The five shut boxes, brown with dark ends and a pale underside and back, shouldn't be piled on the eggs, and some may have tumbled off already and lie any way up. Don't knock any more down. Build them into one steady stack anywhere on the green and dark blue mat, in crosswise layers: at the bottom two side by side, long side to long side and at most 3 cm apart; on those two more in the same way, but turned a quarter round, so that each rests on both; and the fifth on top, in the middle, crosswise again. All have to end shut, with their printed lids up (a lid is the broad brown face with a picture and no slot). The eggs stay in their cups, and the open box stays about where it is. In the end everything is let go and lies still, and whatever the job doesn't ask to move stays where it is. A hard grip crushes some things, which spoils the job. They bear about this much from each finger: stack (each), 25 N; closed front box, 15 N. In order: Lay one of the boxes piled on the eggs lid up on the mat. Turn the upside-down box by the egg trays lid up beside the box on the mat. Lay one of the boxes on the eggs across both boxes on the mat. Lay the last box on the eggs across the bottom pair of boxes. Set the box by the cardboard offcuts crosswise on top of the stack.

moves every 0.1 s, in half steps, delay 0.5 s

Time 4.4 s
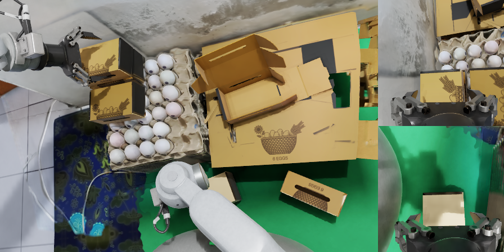C564 R410725250475596491466500594097e501639205 L375654341524592531504531405097e337531248

R498508496 L501512508
R498506496e505496510 L501510506
R496508496e503494512 L500508504
R500510500 L500508504
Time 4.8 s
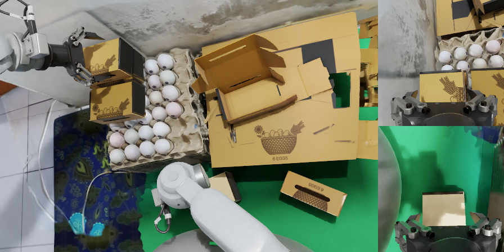C564 R411726251476597492466500594097e502639206 L375656342524592531504531405097e337532249

R500512500 L500510504
R496512498 L500510504
R492512497 L500508504
R491510495 L500508504
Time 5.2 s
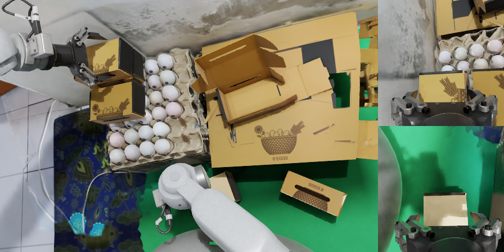C564 R411728250475596491466500594097e502639206 L376657343524592531504531405097e338533250

R491510495 L500510504
R492512497 L502510504
R492512497 L503510506
R492510497 L501510506
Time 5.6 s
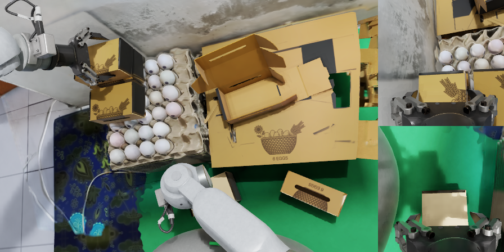C564 R411731251476597492466500594097e501638207 L376659344524592531504531405097e339534251

R491510495 L498508504
R492506497 L500504498496498498500
R494502497 L501502492490498499500
R494498499 L501500490486500499500
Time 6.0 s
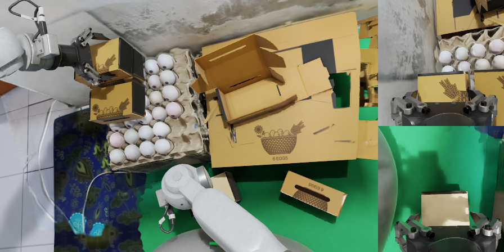C564 R411733250476597492466500594097e500639207 L377660344524592531504531405097e340535252

R494498499 L499500490486500499500
R494498499 L497500490486498499500
R494498499e503496510 L497502488484498499500
R496498498e503496510 L499500490484500499500
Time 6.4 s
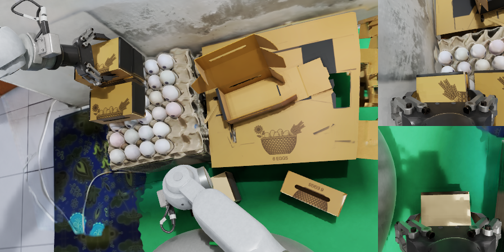C564 R410735250476597491466500594097e499639206 L377661343524593528504528404097e341536253

L499500492486500499500
L497500492486498499500
L497500490486498499500
L497500492486498499500
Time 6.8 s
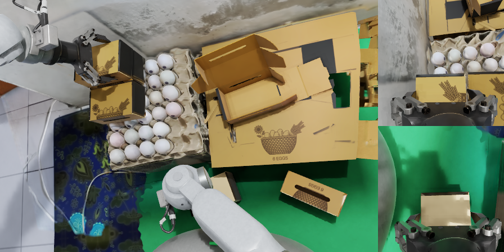C564 R409734249475596491466500594097e499639207 L378661341525595517504516401097e344537255

L499500492486498499500
L498502496492500501500
hold
hold
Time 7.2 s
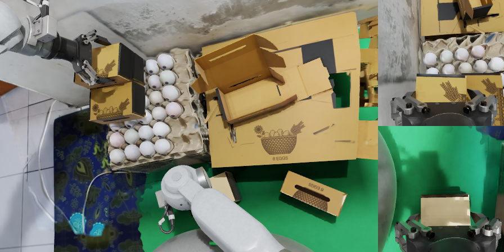C564 R409734250476597491466500594097e499638207 L378660338525596507504507400097e347539258

L498504498
L498504498
hold
hold
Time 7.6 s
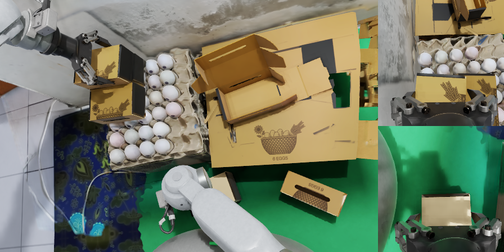C564 R409734249476597491466500594097e500638207 L378660337525597500504499400097e350541260

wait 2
L500500500500500500495
L500500500500500500495
L500500500500500500493
L500500500500500500493
L500500500500500500493
L500500500500500500493
L500500500500500500495
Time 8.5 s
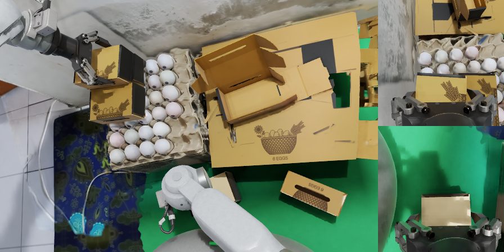C564 R409734249476597491466500594097e500638208 L378660337525597500504499400093e350541260

L500500500500500500495
L501480492500500500506
L503458486
L506450453
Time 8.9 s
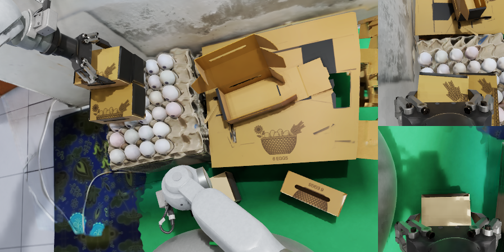C564 R409734250476597491466500594097e500638208 L378660337525597500504499400089e350541260

L509458419500498500500
L513474378498484498500
L517484358498472496500
L520494344495468494500e393482389
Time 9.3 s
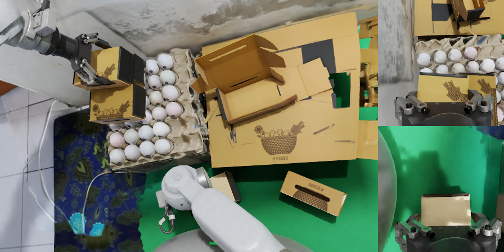C564 R409734250476597491466500594097e500638208 L378657336525597500504499400089e348537257

L521500341495468494500e397504387
L522506345497464494500
L518514348498462496500
L512530348496460496500e434536392
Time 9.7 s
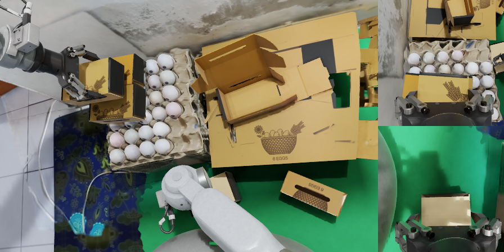C564 R409734250476597491466500594097e500638208 L378650321525597504514501401089e337528246

L512540352498458496500e460510411
L501560361498456500500
L500576365496454498500
L501594385496456496500e479558466
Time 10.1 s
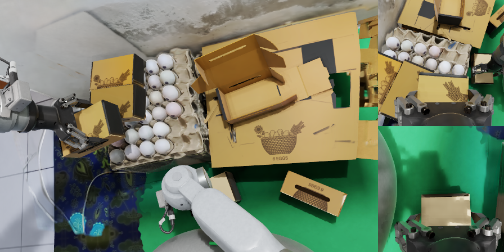C564 R409734250476597491466500594097e500638208 L378651292524596511542500409089e317528223

L499604408498458500500e484574481
L491622423498460502500
L496628436498464498500
L490632459500466498500
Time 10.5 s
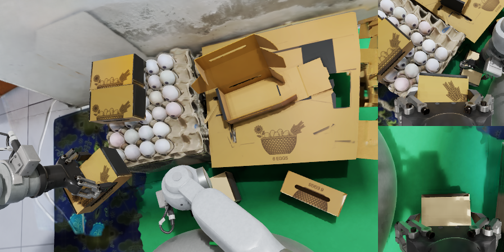C564 R409734250476597491466500594097e500638208 L377664262519596519573499432089e306540203

L485636473500468502500e530640429
L488632481498478502500e533606469
L489624491500490502500
L490606497
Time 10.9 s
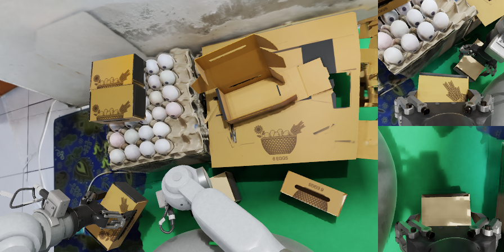C564 R409734250476597491466500594097e500638208 L375687246513596523589499455089e303563191

L492590497
L494562503e514530517
L496544502e506516524
L496520502
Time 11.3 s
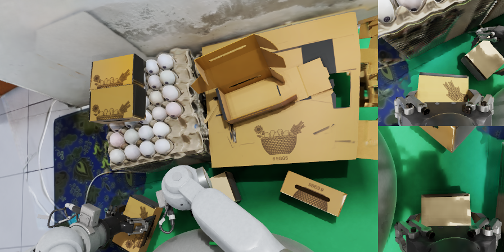C564 R409734250476597491466500594097e500638208 L374713243508596526595500469089e308590177

L498506504
L504500504
L504500504
L502500504
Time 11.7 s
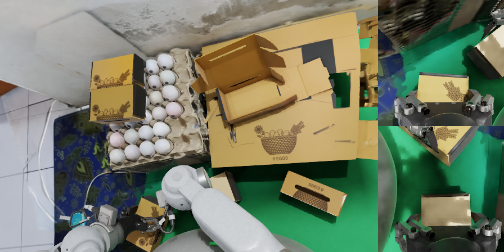C564 R409734250476597491466500594097e500638208 L373728242508596525596500471089e312599176

L502500504
L502500504
hold
hold
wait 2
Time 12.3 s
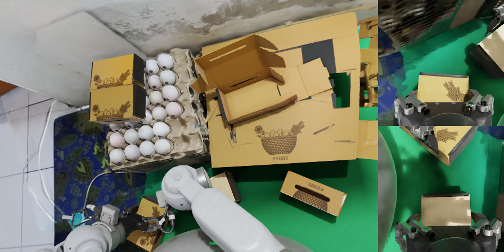C564 R409734250476597491466500594097e500638208 L372728242507597525596500471089e312600178

L502504500497500494500
L502510500495498488500
L494512503495498488500
L490512503495498490500e492486523
L490510505495498492500e492486525
L490510501
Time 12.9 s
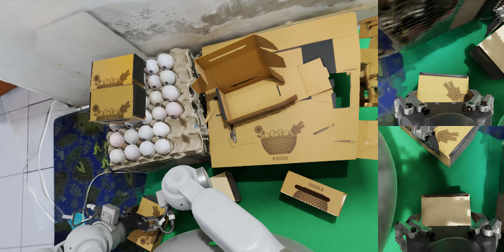C564 R409734250476597491466500594097e500638208 L373729242509596525596499470089e312600178

L494512501
L496512500
L500512500
L498512500
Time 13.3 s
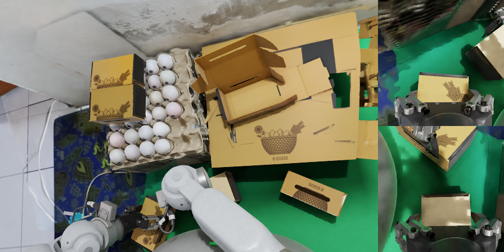C564 R409734250476597491466500594097e500638208 L374731242518596521595489472089e312598180

L500510500e499500514
L500500500
L500500500
hold
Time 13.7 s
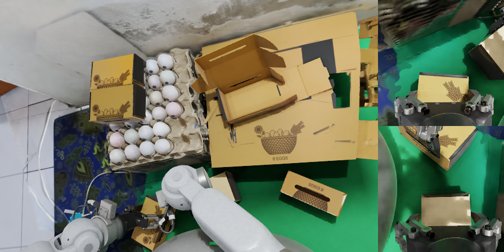C564 R409734250476597491466500594097e500638208 L373733242517596520595489472089e312599182

hold
hold
hold
hold
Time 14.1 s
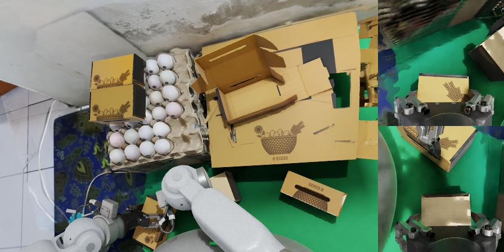C564 R409734250476597491466500594097e500638208 L373734243518596521595489472089e312599183

hold
R500500500500498500495 L500500500500500500514
R500500500500498500495 L500500500502500500508
R500500500500500500493 L500500500502500500506
R500500498500500500493
R500502498500500500493
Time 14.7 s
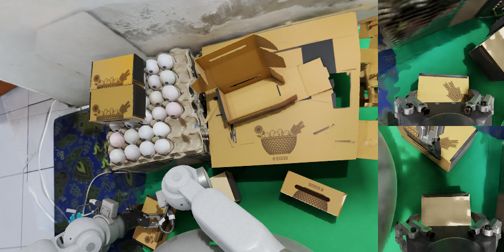C564 R409734250476597491466500594097e500638208 L373734243518596521595489472089e312599183

R500500500500500500493
R500500500500500500493
R500500500500500500495
R500500500500500500495
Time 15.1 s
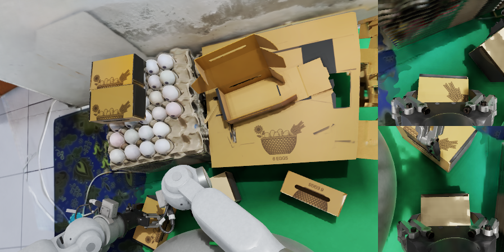C564 R409734250476597491465500594090e500638208 L374734243518596521595489472096e312599183

R500482500500500500506
R500462500
R494444497495506513500
R489436495488514523500
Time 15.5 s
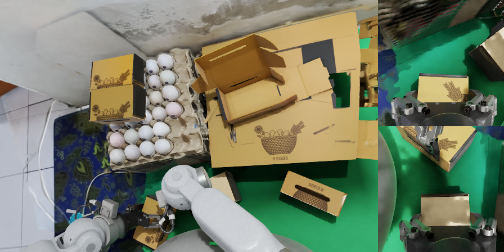C564 R409734250476597491465500594087e500638208 L374734243518596521595489472096e312599183

R489414493483522532500
R484392496483524536500 Le495492514
R482380502483524538500 L495478494e485472515
R482378506481524538500 L491456495
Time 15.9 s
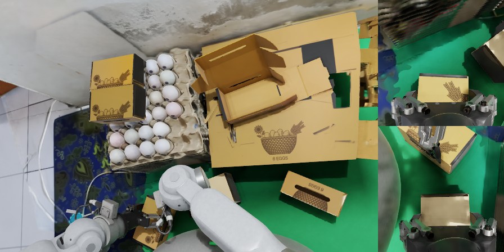C564 R408728249472596490467500594087e503638206 L374734243518596521595489472096e312599183

R487384515481524538500 L501436494503504488500
R490388521481522538500e528502473 L513424493506506475500
R498398526479522538500e526500479 L516404499509510465500
R505408532479520538500 L532390501510512457500
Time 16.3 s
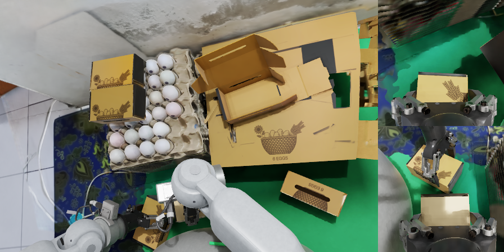C564 R404708246448584483481508598087e511640200 L373733242517596521595489472096e310595184

R511416533477520538500 L535388507512514455500
R515418535477520536500 L537390507512514455500
R525426536475518536500e525496488 L535396511512512455500
R531430535473516539500e534492495 L535402513514512455500
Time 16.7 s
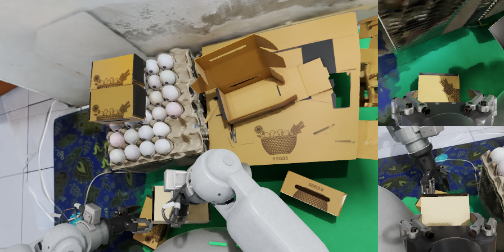C564 R401685247425563481492520598087e515641192 L375718241534591524591475467096e305580187

R550450536473516533500 L540408516514512455500
R553450533471516533500 L542410520512512457500
R561448528471516533500e528494479 L553406527514510457500
R567450526471516533500e538490478 L563404530516510454500
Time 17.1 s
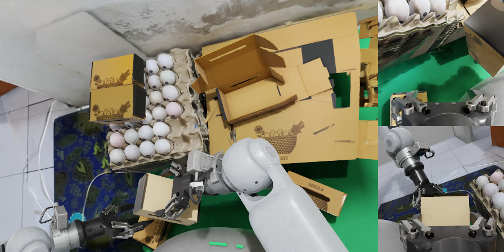C564 R402669252410539483496533594087e516642188 L383697242562574526576452456096e302564191

R570468516473514529500 L569408528516510456500
R563472508472512527500 L571414530514510460500
R549476507476510522500e528492477 L561430524513508467500e513580469
R539480506482508518500e535488485 L550448519511506471500e517580470
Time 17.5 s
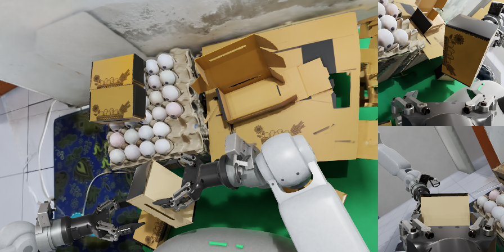C564 R412653258401506489493553585087e521641184 L395674245587542523548433443096e302564191

R524500500487506509500 L532474515506502481500
R512502499491504507500 L521490512503502490500
R504500502494502505500e514494501 L509496505
R502496504e515494507 L502500504
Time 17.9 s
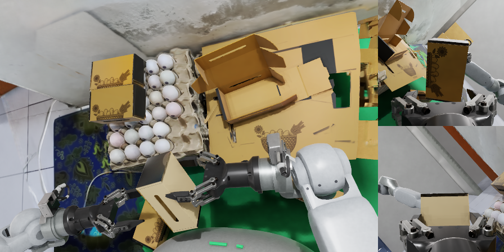C564 R424645261401484498488567574087e525640178 L410656249598513518522429433096e304576188

R500504498
hold
hold
hold
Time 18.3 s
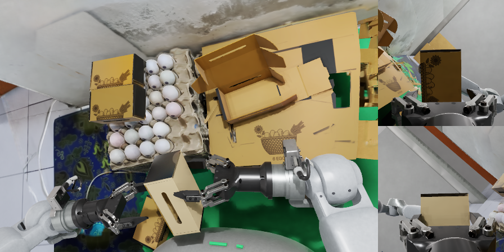C564 R427645260402479502486571569087e529639176 L415653250599503517514429431096e306585185

L506498503
L511496505
L513496505
L514494503
L514494503
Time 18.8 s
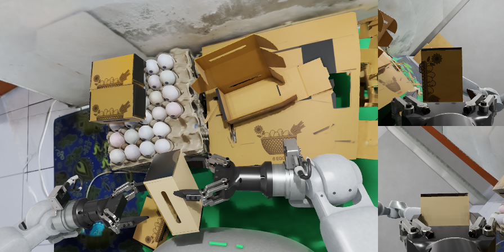C564 R427644261402478502486571569087e530638177 L415653251599503517514429431096e306586185

L514494505
L514494505498500500500
L514494503
L514494503
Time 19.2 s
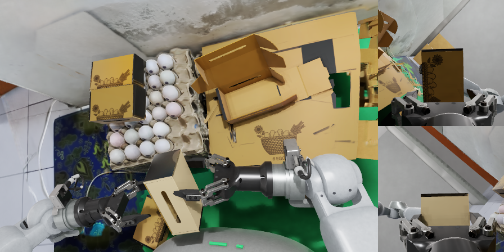C564 R427644261402478502486571569087e530638177 L416652252599503517514429431096e306587185

L510494503
L510496501
L512498501
L516498501
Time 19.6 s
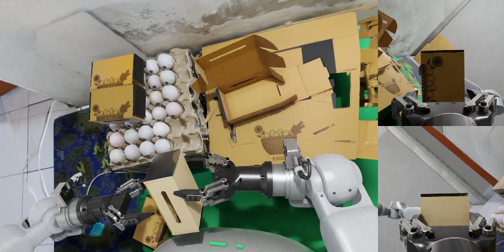C564 R427644261402478502486571569087e530638177 L419652252599504517514429431096e307588185

L516498502
L516498502
L514498501
L514498501
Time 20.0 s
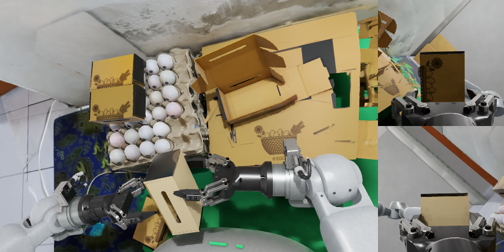C564 R427644261402478502486571569087e530638177 L420651253598504517514429431096e307588185

L516498501
L516498502
L516498501
L512498501
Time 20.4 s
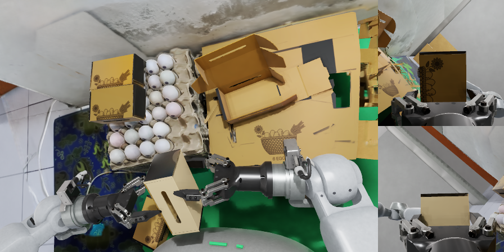C564 R427644261402478502486571569087e530638177 L423652254598504517514429431096e308590185

L508498499
L504498500
hold
hold
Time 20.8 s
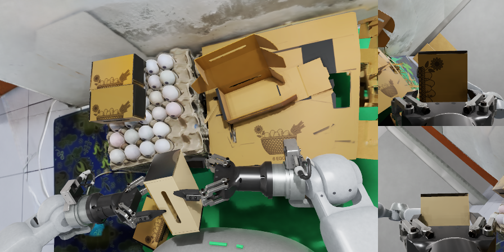C564 R427644261402478502486571569087e530638177 L426652254598504517514429431096e308592186

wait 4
L500500500500500500495
L500500500500500500495
L500500500500500500493
L500500500500500500493
L500500500500500500493
L500498500500500500493
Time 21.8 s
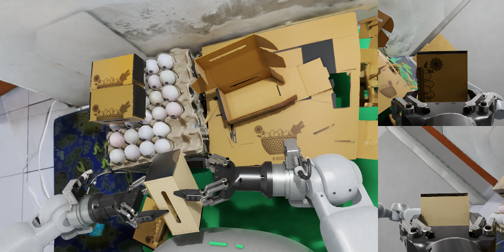C564 R427644261402478502486571569087e530638177 L427651254599503517514429431095e309593186

L500498498500500500493
L500498498500500500495
L500498500500500500495
L500498500500500500506
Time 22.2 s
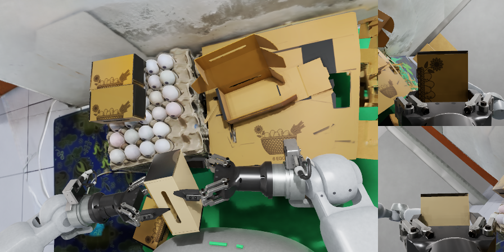C564 R427644261402478502486571569087e530638177 L427652254598504517515429431088e309593186

hold
hold
hold
hold
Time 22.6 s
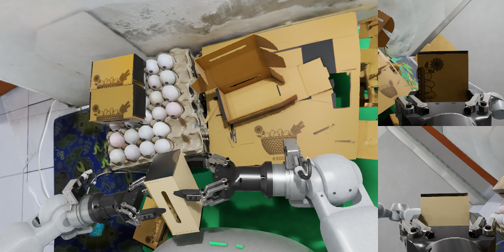C564 R427644261402478502486571569087e530638177 L427652254598504517515429431087e309593186

R500500500500500500514
R500500500500500500511
R500500500500500500508
L498504502
L498504502
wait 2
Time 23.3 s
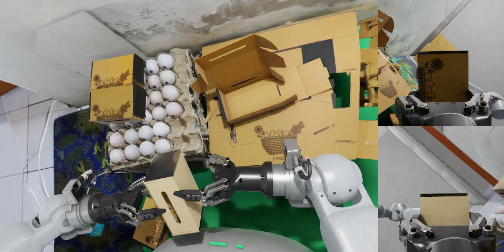C564 R427645261402478502486571569095e530638177 L427651254599503517514429431087e309592186

R518504500
R536508501
R560504500
R575492503e567466504
R566476502e573458503 L487506495498500504500
R552470495 L475514488495498509500
